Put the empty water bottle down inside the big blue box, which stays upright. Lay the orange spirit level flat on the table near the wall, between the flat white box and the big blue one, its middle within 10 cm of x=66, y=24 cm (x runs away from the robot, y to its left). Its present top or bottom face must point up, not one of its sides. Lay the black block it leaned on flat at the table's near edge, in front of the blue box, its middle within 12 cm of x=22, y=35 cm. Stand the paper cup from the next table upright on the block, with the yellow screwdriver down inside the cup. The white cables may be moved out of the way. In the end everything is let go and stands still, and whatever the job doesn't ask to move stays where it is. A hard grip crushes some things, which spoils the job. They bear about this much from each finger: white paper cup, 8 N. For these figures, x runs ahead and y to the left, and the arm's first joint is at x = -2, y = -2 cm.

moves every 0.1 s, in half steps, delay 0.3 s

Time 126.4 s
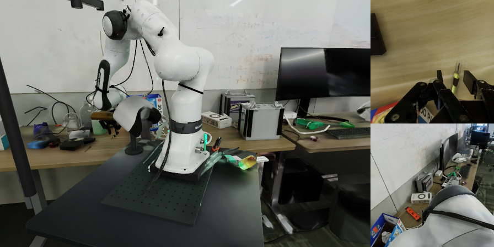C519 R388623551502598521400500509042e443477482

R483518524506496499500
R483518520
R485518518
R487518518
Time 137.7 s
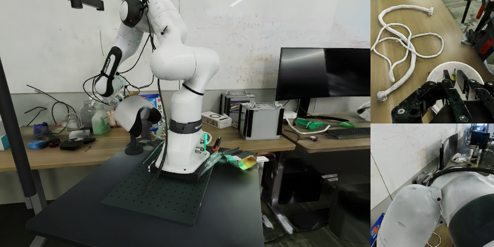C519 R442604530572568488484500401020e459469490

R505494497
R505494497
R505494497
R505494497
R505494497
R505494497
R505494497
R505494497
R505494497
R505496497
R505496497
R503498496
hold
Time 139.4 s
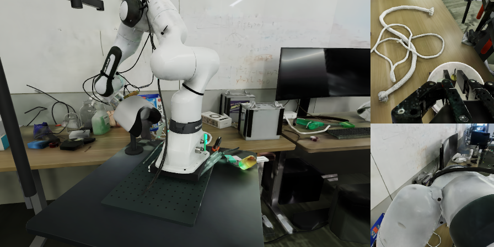C519 R442603531572568488484500401020e459469490

R469426504
R455400508501500510540
R442388508503502523540
R442396508503502537540
R451406503506502547540
R457420502507502555540
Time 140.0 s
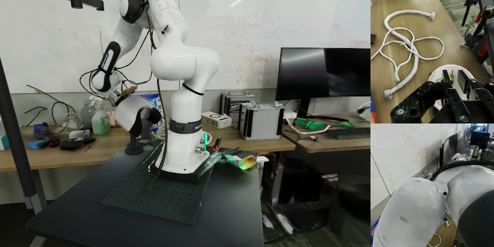C519 R438595531571569490485501401028e460465487

R462428499508502560537
R475452494506502543528
R487476492504502527518
R491496491502500514509
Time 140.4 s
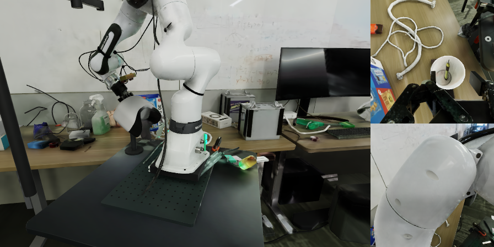C519 R430580534555583492485500401065e468453480

R485512490498500512500
R483516494499502510500
R482514500499502510500
R488508502499502508500
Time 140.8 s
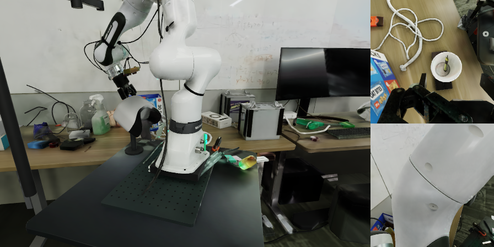C519 R429573533546589494484501401088e475445474

R492504503
R495502503
hold
hold
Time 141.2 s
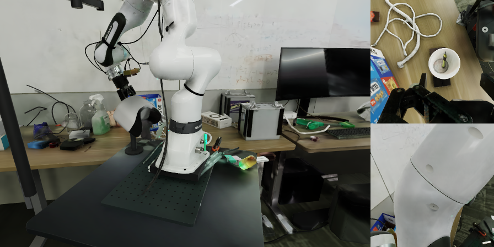C519 R428575533542590493484500401088e475445474

hold
hold
hold
hold
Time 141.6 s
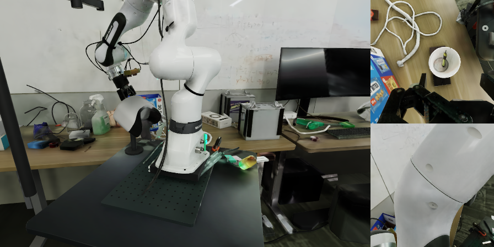C519 R427575533541591493484500401088e475445474

hold
hold
hold
hold
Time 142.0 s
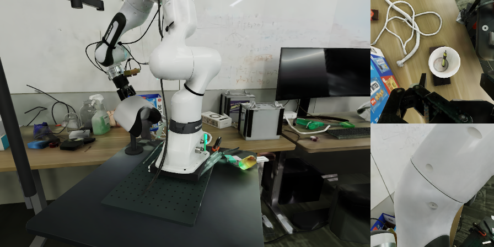C519 R427575533541591493484500401088e475445474

hold
hold
hold
hold
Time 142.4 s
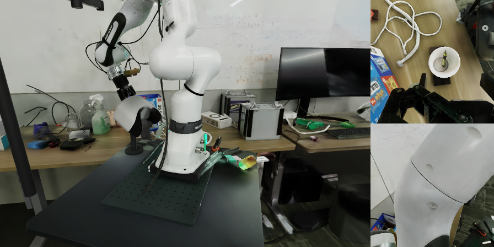C519 R427575533541591493484500401088e475445474

done
